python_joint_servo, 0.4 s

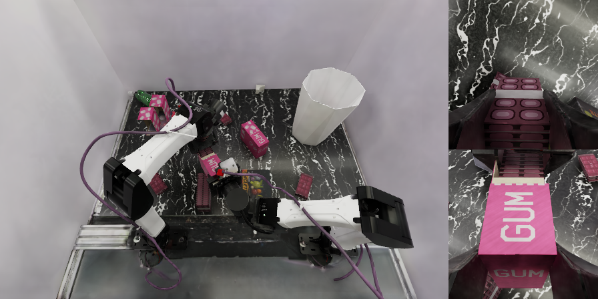R joints 81 90 50 28 49 10, 191 95 205, 85 51 -14, 51 -86 0, 54. L joints -34 96 90 -72 -25 -60, 304 160 185, 39 24 -89, 50 -86 -2, 48. Camera -103 45 850, 51 4 -86, 3 -100 -2
right.servo_j([1.408, 1.572, 0.868, 0.489, 0.859, 0.172])
right.gripper.move(0.054)
left.servo_j([-0.601, 1.670, 1.578, -1.250, -0.431, -1.047])
left.gripper.move(0.048)

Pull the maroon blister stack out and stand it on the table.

right.servo_j([1.443, 1.538, 0.833, 0.473, 0.889, 0.179])
right.gripper.move(0.014)
left.servo_j([-0.585, 1.653, 1.566, -1.211, -0.482, -1.031])
left.gripper.move(0.004)
